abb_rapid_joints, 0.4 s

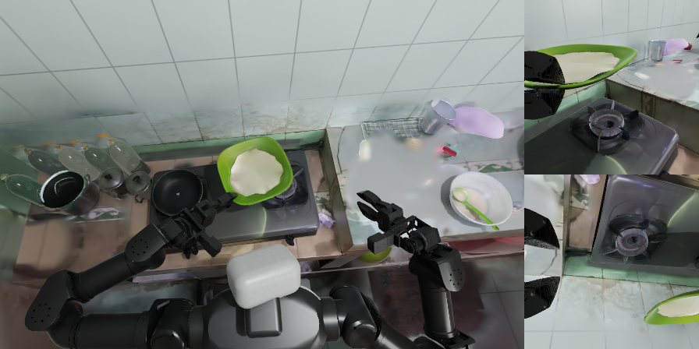R joints 42 -46 -67 -139 -1 -10 68, 359 -360 444, 71 36 -60, 59 15 79, 35. L joints 52 92 51 -152 -2 15 -24, 399 77 438, 57 -69 -46, -31 34 -89, 3. Camera 41 -1 1406, 41 -2 -91, -6 -100 0
T_ROB_R: MoveAbsJ [41.6,-45.7,-67.3,-139.3,-1.3,-9.7,68.0], vmax, fine, tool0;
T_ROB_R: g_MoveTo 35.0;
T_ROB_L: MoveAbsJ [51.6,91.7,51.4,-152.0,-1.8,15.3,-24.0], vmax, fine, tool0;
T_ROB_L: g_MoveTo 3.4;

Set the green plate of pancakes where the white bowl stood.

T_ROB_R: MoveAbsJ [35.4,-55.3,-54.5,-143.4,0.3,-11.1,57.3], vmax, fine, tool0;
T_ROB_R: g_MoveTo 35.8;
T_ROB_L: MoveAbsJ [51.5,91.5,51.3,-151.9,-1.7,15.3,-24.1], vmax, fine, tool0;
T_ROB_L: g_MoveTo 0.0;
